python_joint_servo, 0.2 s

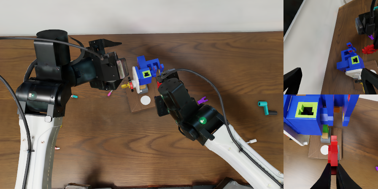R joints 40 81 73 -41 15 19, 328 -41 255, 66 21 -72, 27 -96 -3, 7. L joints -8 85 104 -54 43 68, 354 88 431, 51 -75 -42, -77 -18 -61, 78. Camera 50 42 932, 38 -1 -93, -3 -100 0
right.servo_j([0.690, 1.407, 1.275, -0.713, 0.256, 0.324])
right.gripper.move(0.007)
left.servo_j([-0.142, 1.475, 1.809, -0.946, 0.753, 1.181])
left.gripper.move(0.078)

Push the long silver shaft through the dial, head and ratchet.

right.servo_j([0.680, 1.432, 1.296, -0.694, 0.293, 0.312])
right.gripper.move(0.000)
left.servo_j([-0.079, 1.596, 1.918, -1.032, 0.667, 0.938])
